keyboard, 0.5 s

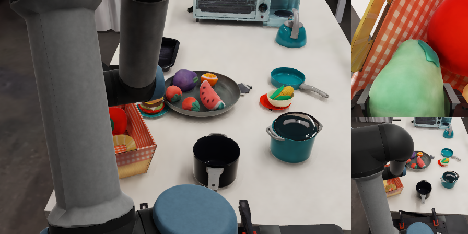R -244 642 950, -5 89 45, 72 35 -60, 48. Camera 737, 0 57 82, 100 0 0

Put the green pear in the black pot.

> d25 r63 s7 x40
